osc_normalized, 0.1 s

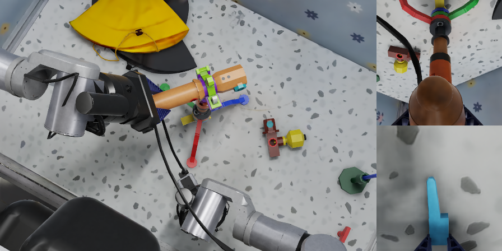R 214 -143 12, -1 1 -100, 85 -52 -1, 15. L 374 62 309, 34 -31 -89, 67 74 0, 40. Camera 191 -101 1317, 16 9 -98, 48 -87 0

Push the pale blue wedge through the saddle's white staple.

[-0.001, -0.010, 0.120, -0.004, 0.009, -0.001, 1.00, 0.000, 0.000, 0.000, 0.000, 0.000, 0.000, 1.00]
